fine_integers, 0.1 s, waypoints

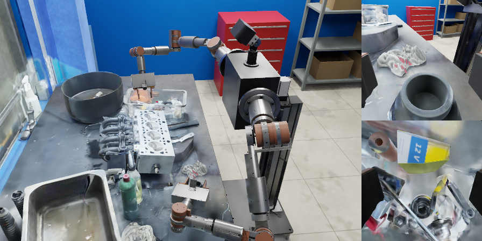R 478 -395 131, -5 43 -90, 99 14 1, 71. L 255 343 98, -38 -91 -17, -92 38 4, 72. Camera 426 1314 1107, -8 -82 -56, -99 10 0
47824,-39543,13119,-18172,-21041,-4222,7150,25468,34254,9763,10297,-14908,8254,7200

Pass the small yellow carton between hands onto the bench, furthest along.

47428,-38497,9119,-18147,-21019,-3978,7182,26361,33157,18763,10388,-14901,8321,7200
